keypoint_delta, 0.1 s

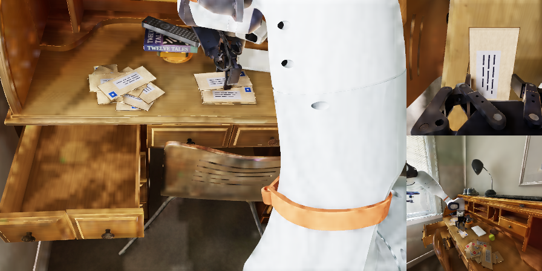R 133 649 764, 1 100 0, -27 0 96, 69. Camera 713, 9 76 64, 99 -11 0

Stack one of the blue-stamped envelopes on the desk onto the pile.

R514512500486500527513500474
